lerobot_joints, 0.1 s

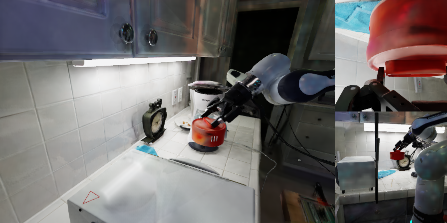R joints 51 -63 -64 -152 -33 150 -27, 493 -24 258, 58 49 -64, -63 77 2, 75. Camera 394 537 492, 39 -85 -34, -90 -43 3
{"j1.pos": 50.9, "j2.pos": -62.9, "j3.pos": -64.2, "j4.pos": -151.6, "j5.pos": -33.4, "j6.pos": 150.1, "j7.pos": -26.9, "grip.pos": 90}

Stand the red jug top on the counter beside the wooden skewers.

{"j1.pos": 48.0, "j2.pos": -63.4, "j3.pos": -69.1, "j4.pos": -155.2, "j5.pos": -36.5, "j6.pos": 153.1, "j7.pos": -30.1, "grip.pos": 42}
